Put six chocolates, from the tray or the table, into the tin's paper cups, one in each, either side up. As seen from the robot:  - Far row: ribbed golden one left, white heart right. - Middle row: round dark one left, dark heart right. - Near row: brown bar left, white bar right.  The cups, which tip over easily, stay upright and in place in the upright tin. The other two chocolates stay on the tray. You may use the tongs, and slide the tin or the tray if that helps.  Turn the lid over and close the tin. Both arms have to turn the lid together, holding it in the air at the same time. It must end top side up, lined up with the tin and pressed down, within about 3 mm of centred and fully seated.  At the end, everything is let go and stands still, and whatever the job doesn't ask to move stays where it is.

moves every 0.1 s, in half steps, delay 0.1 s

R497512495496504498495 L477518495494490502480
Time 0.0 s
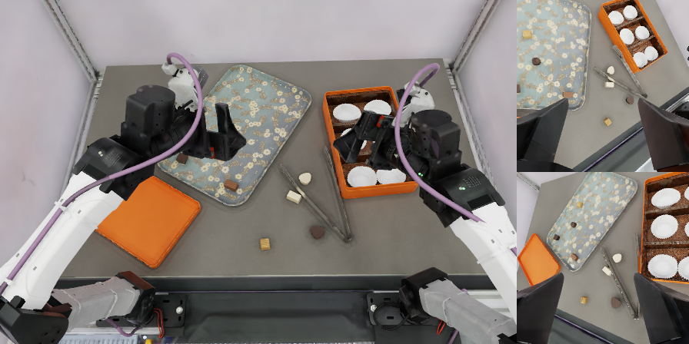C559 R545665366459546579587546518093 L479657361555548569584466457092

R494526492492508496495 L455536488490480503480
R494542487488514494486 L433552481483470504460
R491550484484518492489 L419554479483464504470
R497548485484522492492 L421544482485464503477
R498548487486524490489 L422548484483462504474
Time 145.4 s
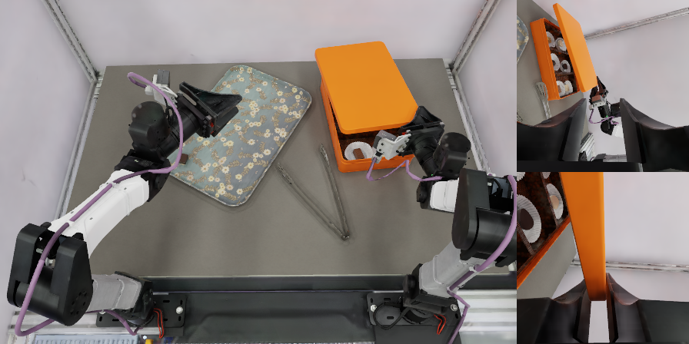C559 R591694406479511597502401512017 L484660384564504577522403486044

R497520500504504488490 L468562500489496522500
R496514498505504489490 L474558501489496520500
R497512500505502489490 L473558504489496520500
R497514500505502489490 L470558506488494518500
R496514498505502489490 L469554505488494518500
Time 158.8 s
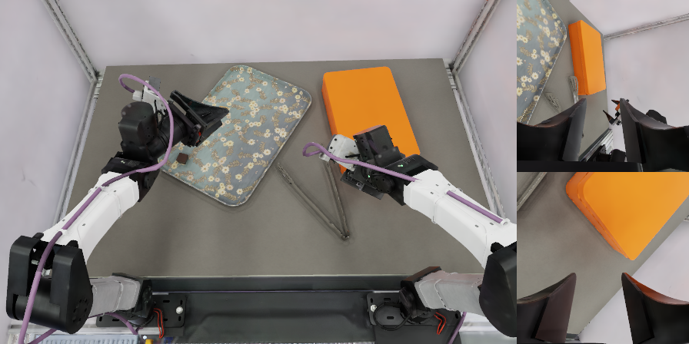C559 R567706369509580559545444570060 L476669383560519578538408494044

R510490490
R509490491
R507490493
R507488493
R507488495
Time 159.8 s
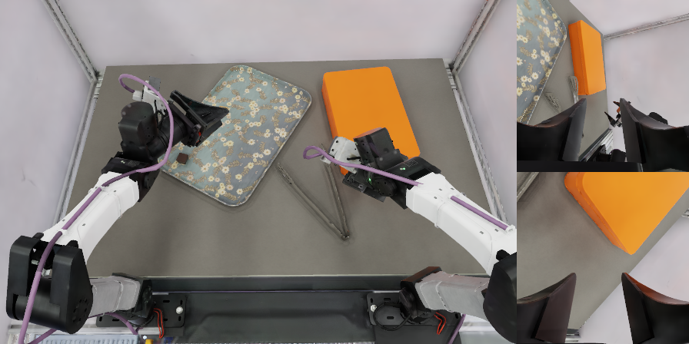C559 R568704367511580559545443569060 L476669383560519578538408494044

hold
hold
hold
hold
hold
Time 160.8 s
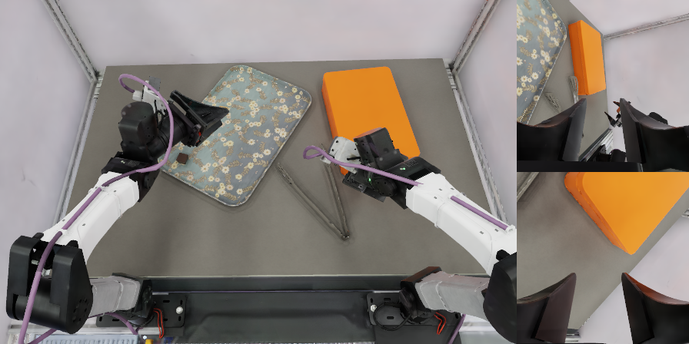C559 R568704367511580559544443569060 L476669383560519578538408494044

done
